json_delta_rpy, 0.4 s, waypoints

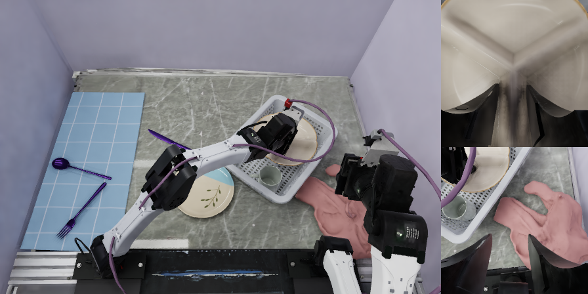R 157 -323 280, 82 -9 -57, -11 -99 -1, 46. L 377 -212 86, 60 -51 -61, -63 -78 4, 35. Camera -171 7 961, 52 -2 -86, -1 -100 2

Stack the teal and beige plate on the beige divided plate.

{"left": {"position": {"x": 0.7, "y": -0.7, "z": 54.1}, "rotation": {"roll": -1.0, "pitch": -0.4, "yaw": 0.0}}}
